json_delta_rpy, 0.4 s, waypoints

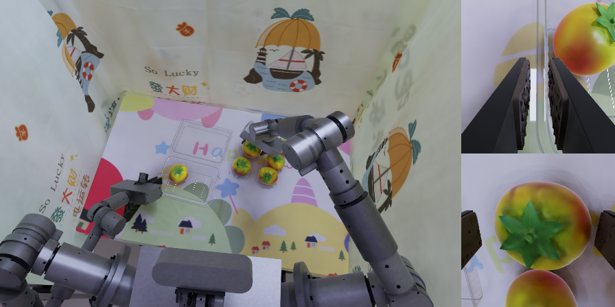R 501 -94 58, 21 20 -96, -37 -89 -27, 78. L 326 251 54, 60 -34 -72, -15 -94 32, 11. Camera -35 -39 1180, 40 2 -91, 9 -100 1

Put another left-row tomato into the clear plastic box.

{"right": {"position": {"x": 0.9, "y": 4.1, "z": -17.1}, "rotation": {"roll": 0.1, "pitch": -0.1, "yaw": 0.2}}, "left": {"position": {"x": -0.1, "y": 0.5, "z": -0.5}, "rotation": {"roll": 0.0, "pitch": 0.1, "yaw": 0.0}, "grip": 0.02}}
